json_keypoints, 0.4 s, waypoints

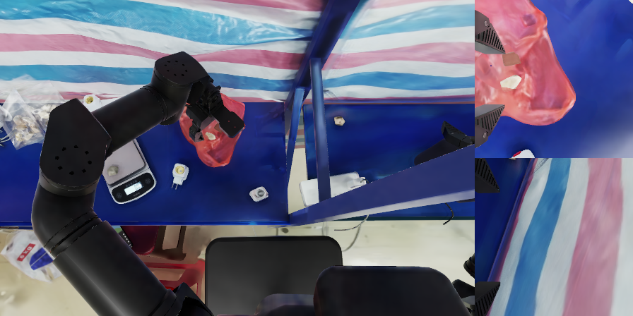R 484 -440 158, 75 32 -58, 38 -92 -2, 108. L 470 238 76, 1 1 -100, -69 72 0, 66. Camera 172 155 951, 23 0 -97, 0 -100 0
{"right": {"points": [393.5, -478.8, 227.0, 459.1, -381.0, 159.1, 508.0, -499.1, 156.6]}, "left": {"points": [469.0, 237.4, 196.5, 440.0, 269.1, 76.5, 499.5, 207.1, 76.4]}}

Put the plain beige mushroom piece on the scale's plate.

{"left": {"points": [467.4, 240.7, 182.6, 446.9, 256.4, 62.6, 489.3, 226.7, 62.6]}}
